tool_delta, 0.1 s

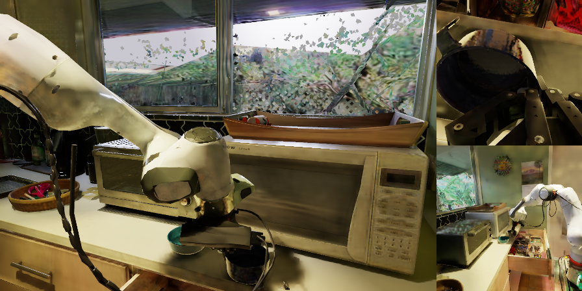R 18 397 625, 14 94 31, -97 6 24, 5. Camera 438, 0 19 98, 100 1 0

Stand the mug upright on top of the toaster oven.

R499501494500500500495
